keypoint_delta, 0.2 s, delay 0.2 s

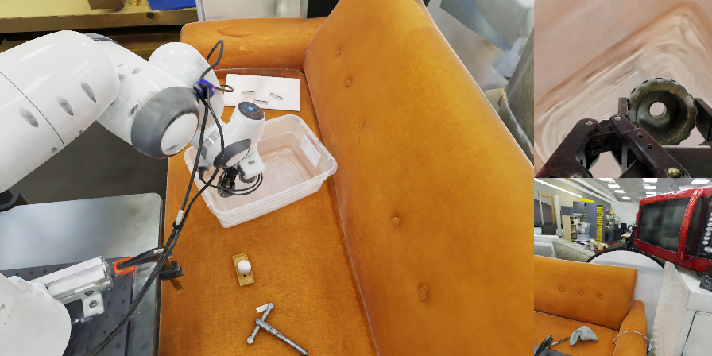R -128 948 691, -26 96 3, 14 1 99, 61. Camera 984, 0 79 61, 100 0 0

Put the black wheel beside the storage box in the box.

R501499499506501539495500461
